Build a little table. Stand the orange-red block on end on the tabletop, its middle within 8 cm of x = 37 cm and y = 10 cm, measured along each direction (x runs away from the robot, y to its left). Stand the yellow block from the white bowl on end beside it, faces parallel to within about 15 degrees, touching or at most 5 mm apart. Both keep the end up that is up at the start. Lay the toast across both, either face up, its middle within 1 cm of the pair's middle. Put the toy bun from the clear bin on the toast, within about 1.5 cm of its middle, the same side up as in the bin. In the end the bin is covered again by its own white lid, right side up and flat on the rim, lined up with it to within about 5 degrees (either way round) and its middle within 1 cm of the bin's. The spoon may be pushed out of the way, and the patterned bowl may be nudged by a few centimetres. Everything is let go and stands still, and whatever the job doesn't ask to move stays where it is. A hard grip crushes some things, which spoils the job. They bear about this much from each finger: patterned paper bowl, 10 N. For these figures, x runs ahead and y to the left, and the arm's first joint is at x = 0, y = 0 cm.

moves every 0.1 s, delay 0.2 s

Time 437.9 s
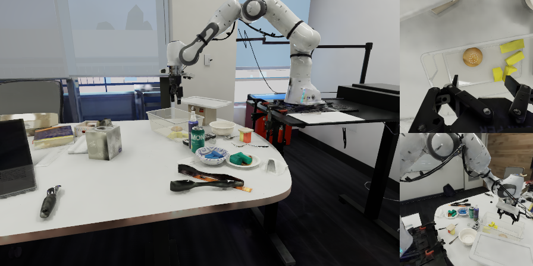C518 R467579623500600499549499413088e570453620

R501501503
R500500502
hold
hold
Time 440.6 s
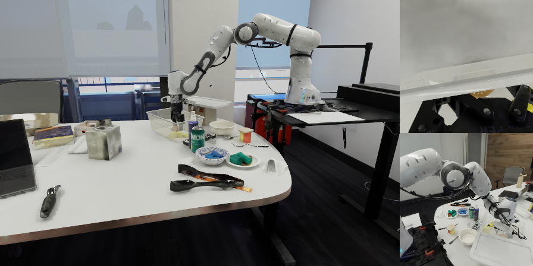C518 R469619623503600500549499413088e561482619

R493501501499500503500
R495502501
R497502501
R499502501
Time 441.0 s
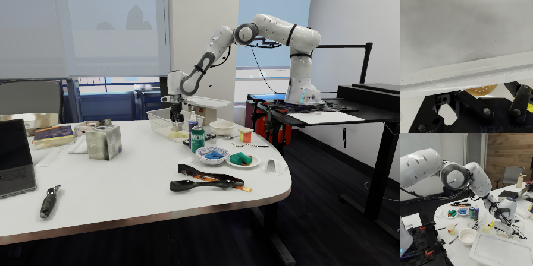C518 R467619623501600500549500413088e561482620

hold
hold
R500499497
R500499497
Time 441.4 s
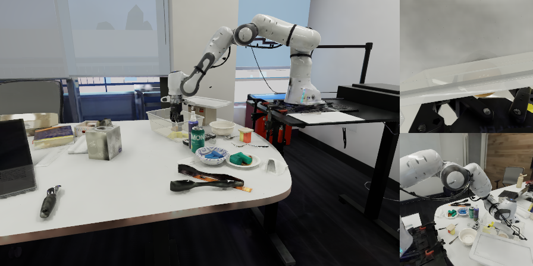C518 R467619624500600500548500412088e561483620

R500499498
hold
hold
hold
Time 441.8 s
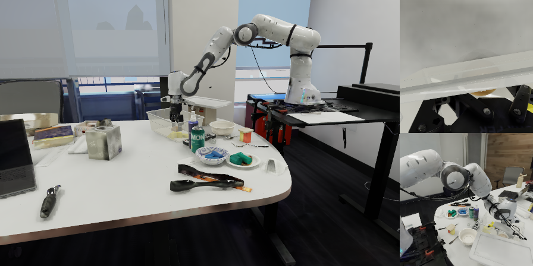C518 R467619623500600500549500413088e561483620

R501499500500500500460
R501499500500500500460
R501499500500500500460
R501499500500500500460
R501500500500500500460
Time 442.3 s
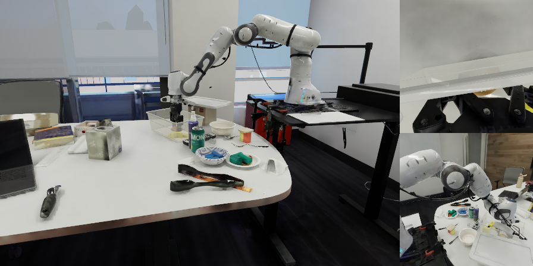C518 R467619623500600500549500413072e561483620

R501500500500500500460
R501500500500500500460
hold
hold
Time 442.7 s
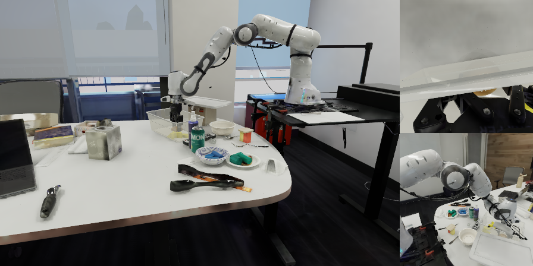C518 R467619623500600500549500413072e561482620

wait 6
R499494500
R498489499
R492481498
R487473497
R489459497
R494447497
R503429495500500497490
R512415494500500496490
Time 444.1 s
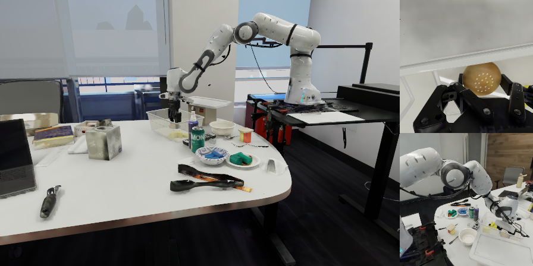C518 R462609623497600500549501413072e562476620

R530408487500500496490
R546407482500499495490
R570423472501499495490
R588440465501498495490
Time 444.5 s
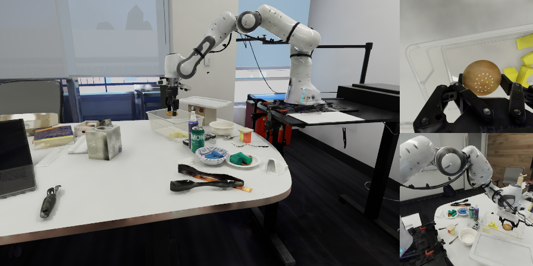C518 R463585620496600499550501414072e568459619

R601460460501498495490
R605474459501499497490
R606484460501499499490
R605488461
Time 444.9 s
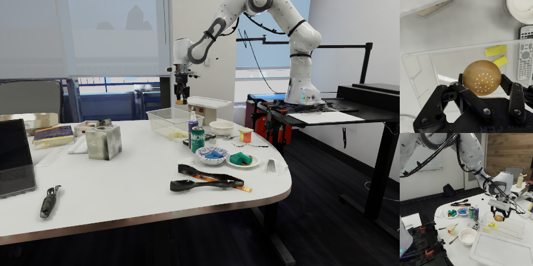C518 R483575610500600498554499416072e578440616

R602493462502499500490
R599495463
R595500463502499501490
R592504464502499501490
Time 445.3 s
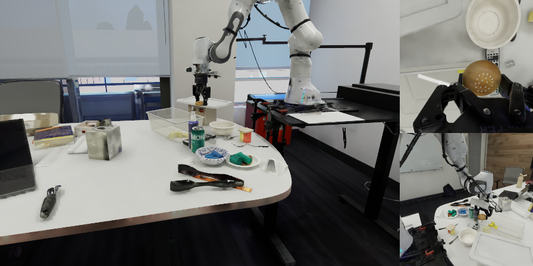C518 R511576597501600498556498417072e590428611

R590510464502498501490
R587514465
R583521465501498501490
R579527465
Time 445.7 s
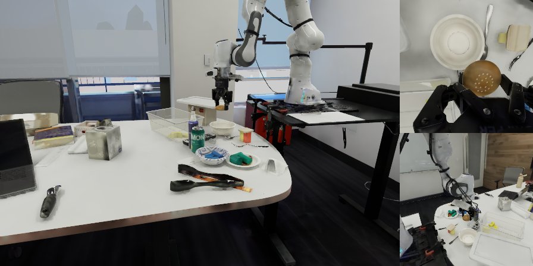C518 R542581584501600499559498419072e598422605

R561534471501499501490
R543541476
R521542487
R505542494
